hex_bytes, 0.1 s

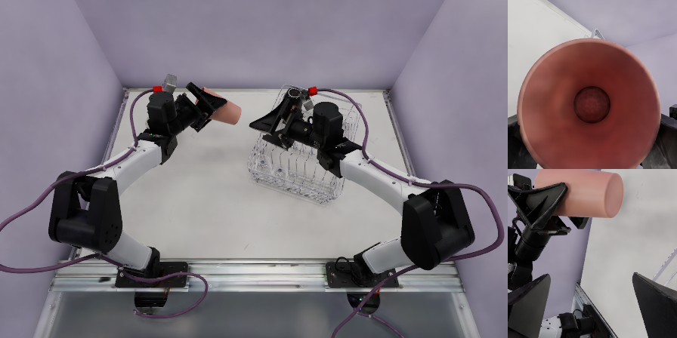R 24 603 463, -79 22 57, 40 89 20, 88. L -115 620 559, 50 24 83, 52 -85 -7, 80. Camera 855, 0 87 49, 100 0 0

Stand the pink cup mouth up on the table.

7E082A8047CB77A75000081778985185B7F18CC8D2
